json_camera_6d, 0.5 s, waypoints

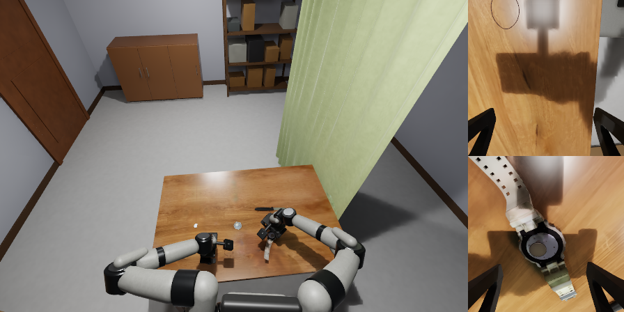R 204 400 1198, 2 71 71, -69 -50 52, 76. L -112 456 1057, 1 72 70, -2 70 -72, 89. Camera 1195, -1 -70 -71
{"right": {"position": [0.204, 0.400, 1.198], "rotation": [-0.726, 0.493, -0.479, -0.688, -0.504, 0.522], "gripper": 0.076}, "left": {"position": [-0.112, 0.456, 1.057], "rotation": [1.000, 0.009, -0.016, -0.018, 0.697, -0.717], "gripper": 0.089}}

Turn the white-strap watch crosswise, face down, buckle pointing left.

{"right": {"position": [0.203, 0.433, 1.227], "rotation": [-0.725, 0.488, -0.486, -0.689, -0.507, 0.518], "gripper": 0.068}, "left": {"position": [-0.111, 0.455, 1.058], "rotation": [1.000, 0.009, -0.016, -0.018, 0.697, -0.717], "gripper": 0.089}}
